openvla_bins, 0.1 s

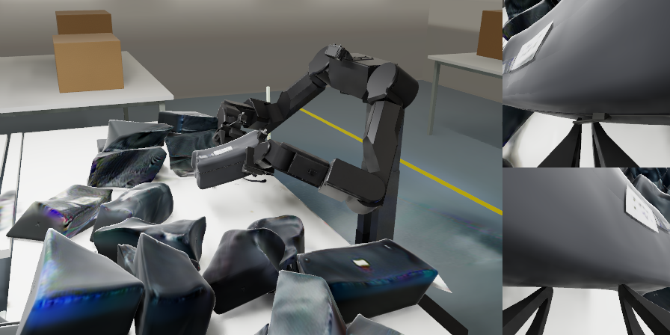R -72 -51 1911, 3 82 -57, -87 -25 -41, 68. L -17 6 1761, -53 32 79, 85 26 46, 10. Camera 790, 0 -94 -34

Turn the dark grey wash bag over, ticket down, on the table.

127 124 126 126 133 110 174 127 124 126 141 134 115 25
